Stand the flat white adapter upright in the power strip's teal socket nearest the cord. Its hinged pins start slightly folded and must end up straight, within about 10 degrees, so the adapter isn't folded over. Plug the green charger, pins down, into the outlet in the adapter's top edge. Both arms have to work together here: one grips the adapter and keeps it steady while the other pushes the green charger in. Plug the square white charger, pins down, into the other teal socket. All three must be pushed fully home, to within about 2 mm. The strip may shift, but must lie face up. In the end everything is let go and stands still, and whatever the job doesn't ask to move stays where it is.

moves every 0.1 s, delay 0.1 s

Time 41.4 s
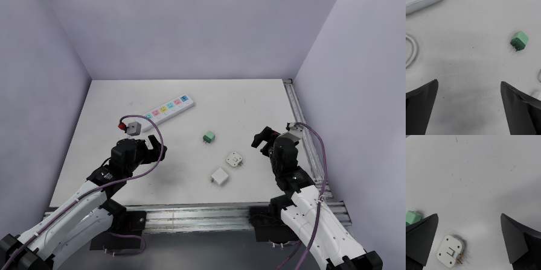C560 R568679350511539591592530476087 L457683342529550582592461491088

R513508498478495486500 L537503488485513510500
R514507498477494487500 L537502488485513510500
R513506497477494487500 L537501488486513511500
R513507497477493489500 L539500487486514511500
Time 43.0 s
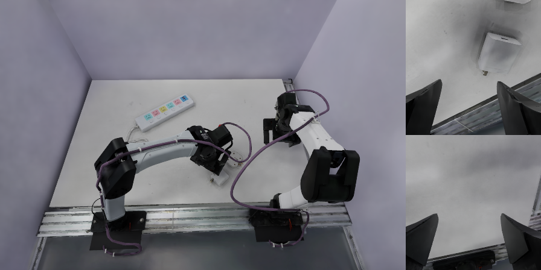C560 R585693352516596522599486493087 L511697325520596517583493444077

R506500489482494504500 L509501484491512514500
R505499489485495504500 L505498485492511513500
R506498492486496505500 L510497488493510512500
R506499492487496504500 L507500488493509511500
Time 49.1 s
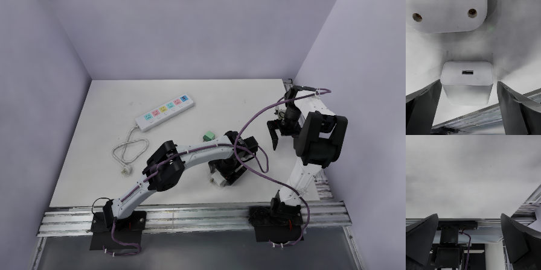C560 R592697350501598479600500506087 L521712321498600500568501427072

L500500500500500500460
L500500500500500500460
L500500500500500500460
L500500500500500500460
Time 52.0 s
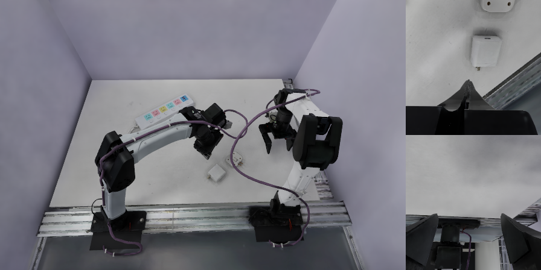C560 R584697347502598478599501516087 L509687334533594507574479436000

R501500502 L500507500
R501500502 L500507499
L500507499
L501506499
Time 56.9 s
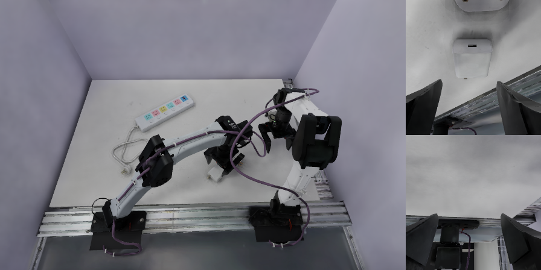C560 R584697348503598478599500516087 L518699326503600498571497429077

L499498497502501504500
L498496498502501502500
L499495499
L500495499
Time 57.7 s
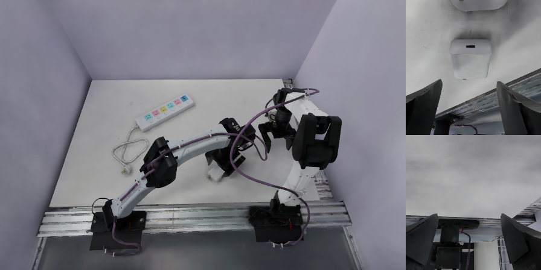C560 R584697348503598478599500516087 L518701325498600499570500428077

L501495501
L501495501
L502496501
L501496501
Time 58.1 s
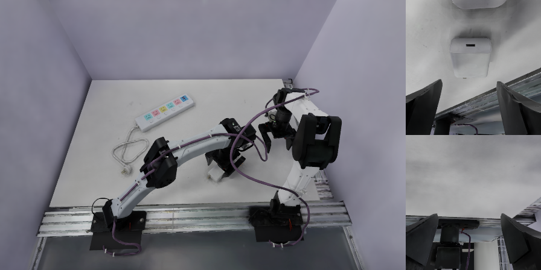C560 R584697348503598478599500516087 L518700325498600499569501428077

L501496501
L501497501
L501497501
L501497500
L501497500
L501498500
L500498500
L500498500
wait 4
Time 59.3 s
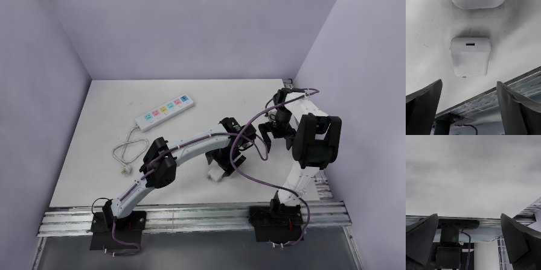C560 R584697348503598478599500516087 L518699325499600500569500428077

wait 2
L500511499
L500519499
L499523499
L500524499
L502522500
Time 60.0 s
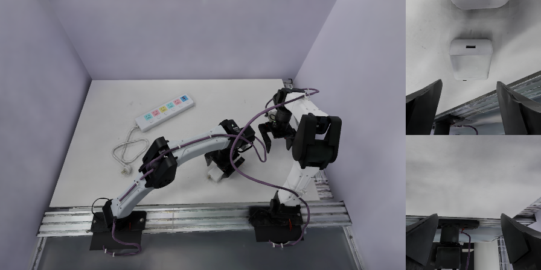C560 R584697348503598478599500516087 L517702325498600499569501428077

L502519500
L502517500
L501516500
L500516500
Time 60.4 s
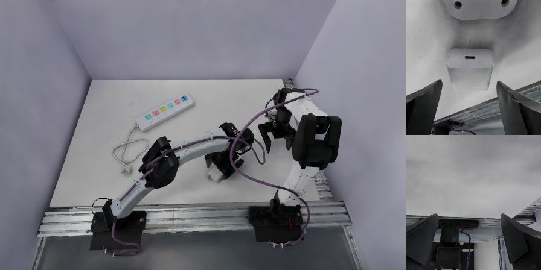C560 R584697348503598478599501516087 L518706325499600499569501428077

L499517499
L499516499
L499512499
L499510499
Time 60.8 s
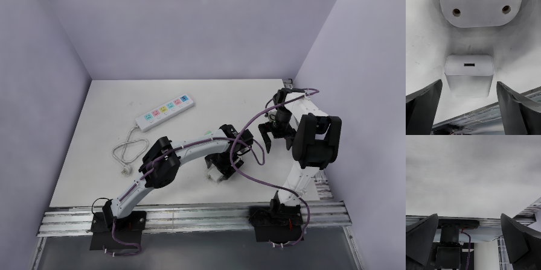C560 R584697348503598478599501516087 L518709325499600500569500428077

L498510498
L497510498
L497510498
L497508498
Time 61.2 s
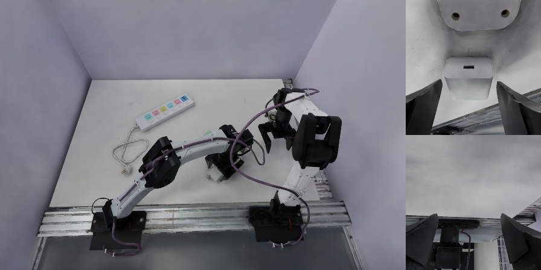C560 R584697348503598478599501516087 L518710325500600500569500428077

L498506499
L499505499
L499504499
L500502500
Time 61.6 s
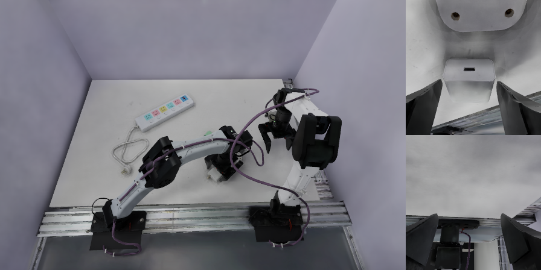C560 R584697348503598478599501516087 L517711325499600500569500428077

L500502499
L499502499
L499502499
L499502499
L499502499
hold
L499502500
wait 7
L500501500500500501460
L500501500500500501460
L500501500500500500460
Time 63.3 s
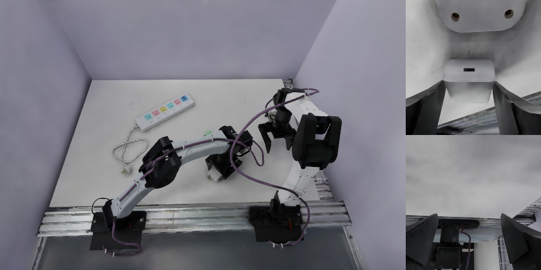C560 R584697348503598478599501516087 L518711325499600500570500428060

L501501500500500500460
L501501500500500500460
L501501500500500500460
hold
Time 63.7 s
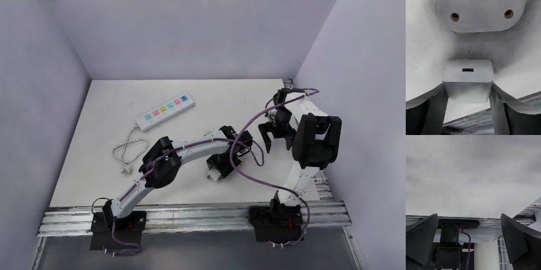C560 R584697348503598478599501516087 L518711325499600500570500428054

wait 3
L500492502
L499483504
L497469508500497494490
L495455511501496488490
L494455509501496488490
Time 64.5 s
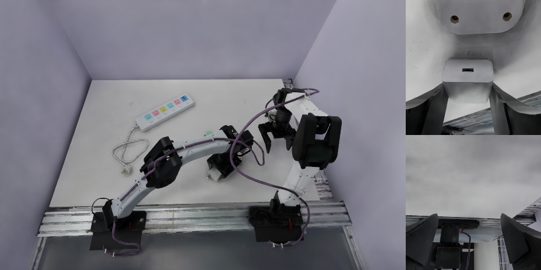C560 R584697348503598478599501516087 L518711325499600499570500428054

L491445515502494481490
L492439521504493475490
L487443527505492472490
L487447535506493469490
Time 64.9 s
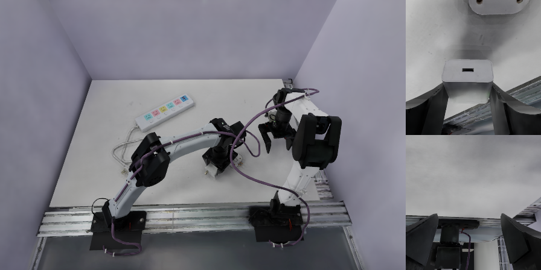C560 R584697348503598478599501516087 L514702328509600499574493433054

L487456542509494467490
L487464544510496468490
L494471534510499474490
R491500499500496500500 L497470535512500473490
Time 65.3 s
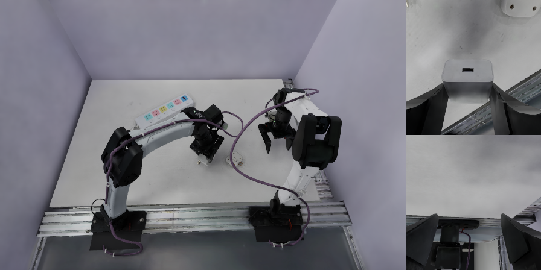C560 R584697348503598478599501516087 L505695339530595505578478441054

R482501498500492500500 L497468537514501472490
R482501498500492500500 L497469531513502475490
R474501497501489500500 L493464538516501475490
R468500498503486500500 L495462540518501474490
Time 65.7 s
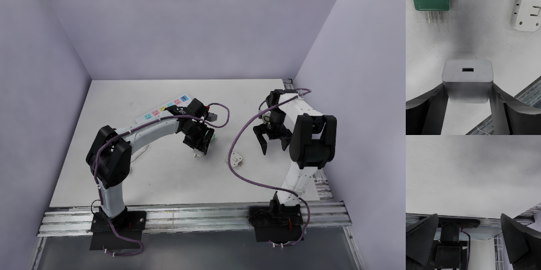C560 R579698347505597476597501524087 L501695347544589511576469443054

R468500498503486501500 L495465533517502476490
R463499500505484501500 L492463537519502476490
R463497501506485502500 L492461540521502475490
R466497502506486502500 L494461536521503477490
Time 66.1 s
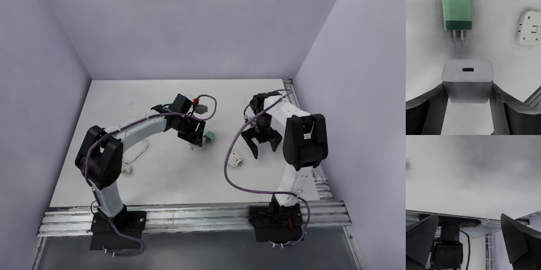C560 R568700344509596475592502540087 L496694356556580519573463443054

R462497501506485502500 L492460538523503477490
R461498501506485502500 L491458540526503477490
R465498502505487502500 L493458535525504479490
R462498502505486503500 L490456538527504479490
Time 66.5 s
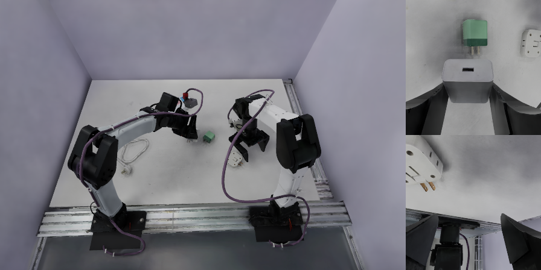C560 R557700342513597478583501556087 L491694365566569529569458441054

R460499503505485503500 L490453541529504480490
R462500505505487503500 L491454536528504481490
R464500507504488503500 L488454539530504483490
R470501508504490503500 L486456541532504483490
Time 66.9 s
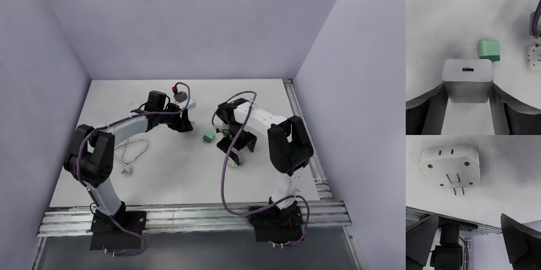C560 R546700340516597482572501569087 L486691375573556539565459437054

R478500509503493503500 L489459534529505486490
R485499508503496503500 L486464536530504487490
R491499509503498502500 L484468537531504489490
R494499509503499502500 L487470530528505491490
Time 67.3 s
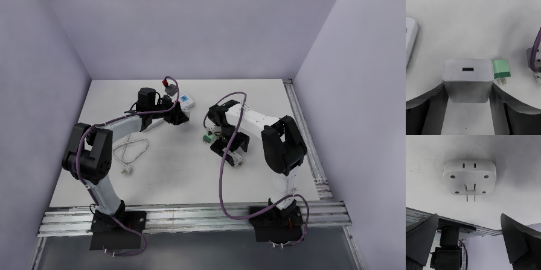C560 R540701340517597483567501574087 L482686386578539549562464430054

R494499509503499502500 L482470533530504492490
R493499509503499503500 L481468535533504493490
R493499509503500503500 L485468528530504494490
R494499508502500503500 L483474529532503495490
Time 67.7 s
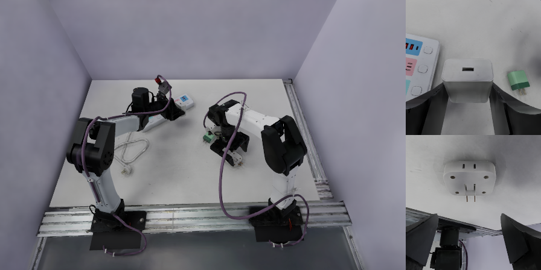C560 R540701340517597484567501574087 L477686395580526554560472425054

R496500506 L484475529534503496490
R498500503 L487473524532503497490
L487479521527503498490
L488477518523503499490
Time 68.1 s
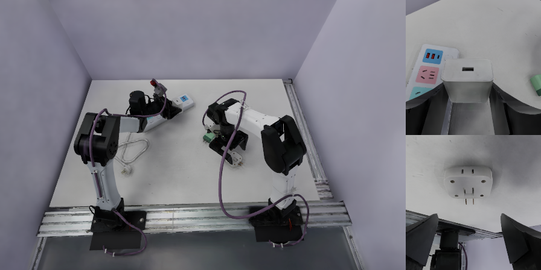C560 R539700342515598486567500574087 L473691402580515557559482422054

L490475517522503499490
L489476518520502499490
L490473517519502499490
L491471516518501500490
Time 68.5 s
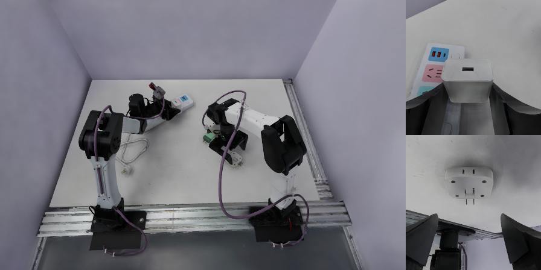C560 R539700342515598485567501574087 L471695404582511556558486419054

L489474515516500500490
L487476515515499500490
L486479516514498500490
L486481517513497500490
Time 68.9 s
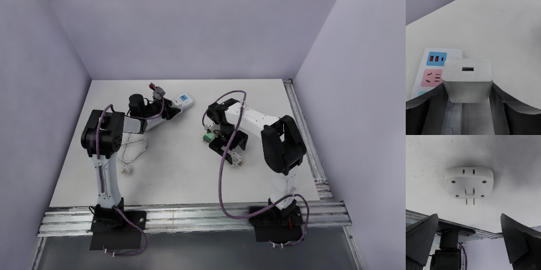C560 R539700342515598485567501574087 L472695405584508554555489417054

L486482516512497501490
L486482514511497501490
L486482513509496501490
L487482512509496501490
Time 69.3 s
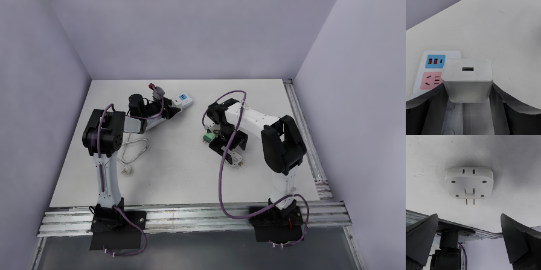C560 R539700342515598485567501574087 L472695406584506554554491416054

L487482512509496501490
L486482512509496501490
L488482511509496501490
L491484509508498500490
L500485503506500500490
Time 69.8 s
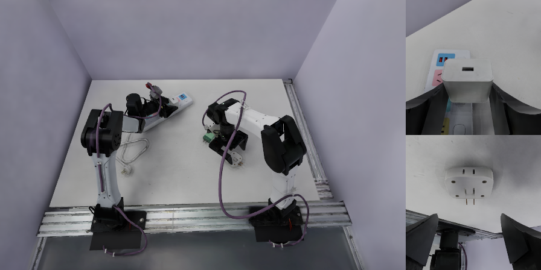C560 R539700342515598485567501574087 L467694409581505558558494419054

L507487499505502500490
L507492497502503500490
L507493497
L506494497
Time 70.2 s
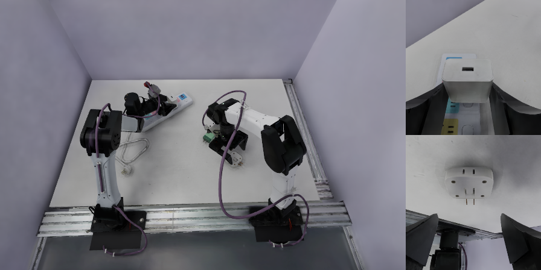C560 R539700342515598485567501574087 L466692411581503559559498419054

L505495497
L504495497
L503496497
L502496498
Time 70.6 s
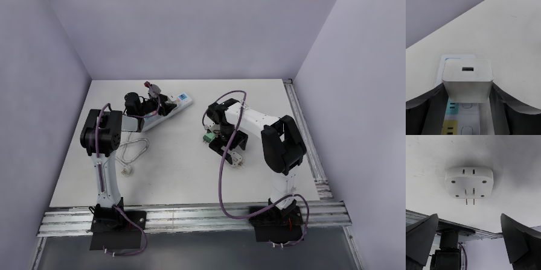C560 R539700342515598485567501574087 L467692410581503558558498419054

L500496499
L500496500
L500496500
L500497500
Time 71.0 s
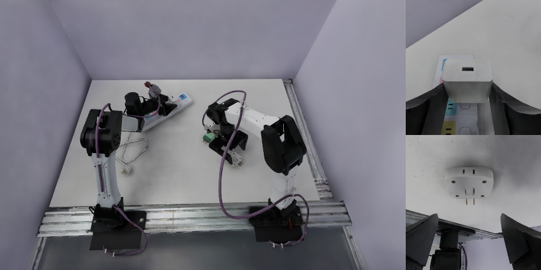C560 R539700342515598485567501574087 L467691410582503557557498418054

hold
hold
hold
hold
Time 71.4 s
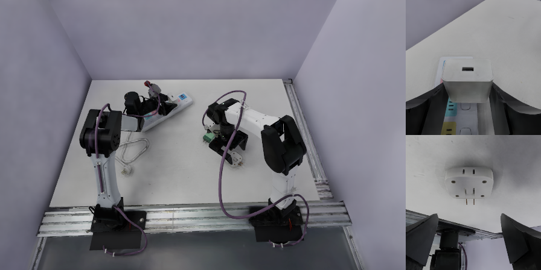C560 R539700342515598485567501574087 L467690410582503557557498418054

R500510499 L494503505501497499490
R500517498 L490505508501496499490
R501521497 L488505509501495499490
R503524495 L491507509501496500490
R503524496 L490509508500496500490
R502522497 L490511507500496500490
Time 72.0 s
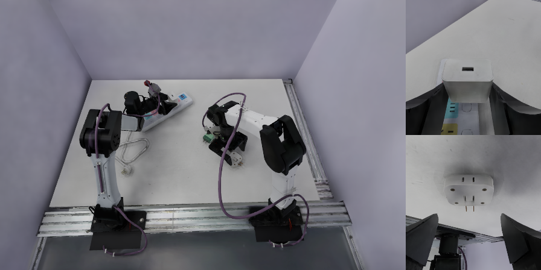C560 R539704342514598486567501575087 L467689411582502557557499418054

R502520497 L490513506499496500490
R502519497 L489514506499496500490
R502518496 L489515507499496500490
R503518496 L488515507499495500490
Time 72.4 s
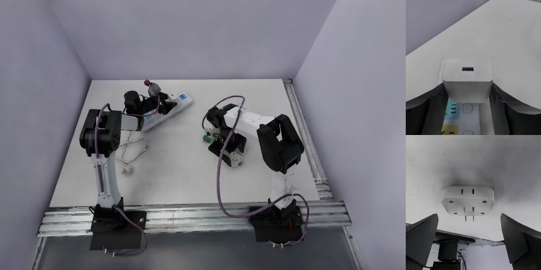C560 R538708343514598487567501575087 L467689411582501557557500418054

R503516495 L488516507499495500490
R503513495 L489516506499495500490
R503510495 L489516506499496500490
R504509494 L489517506499496500490
